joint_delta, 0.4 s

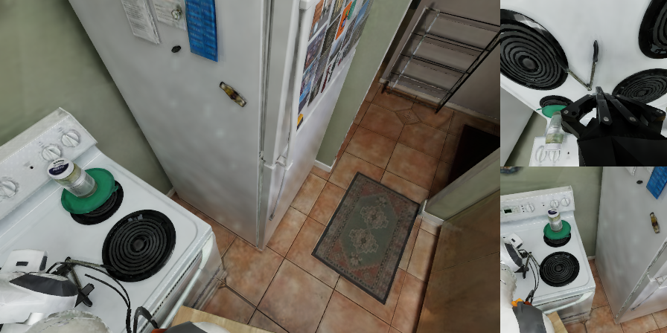R joints 69 -1 12 -132 -19 152 37, 109 586 112, 20 32 -93, -86 52 0, 0. Camera 130 35 878, 53 14 -84, 26 -97 0

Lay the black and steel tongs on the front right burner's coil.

R501526498536555446449540
